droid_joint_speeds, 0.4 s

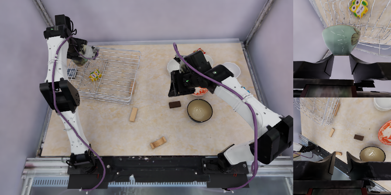R joints 33 81 78 -51 -13 20, 267 -80 217, 36 51 -79, 35 -85 -39, 39. L joints 8 127 137 -74 1 112, 522 414 213, 42 5 -91, -88 26 -40, 52. Camera -162 16 957, 48 3 -88, 0 -100 -3

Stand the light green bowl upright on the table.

[-0.12, 0.18, 0.21, 0.01, -0.31, 0.10, 0.55, -0.25, -0.31, -0.43, 0.34, -0.10, -0.08, 0.87]
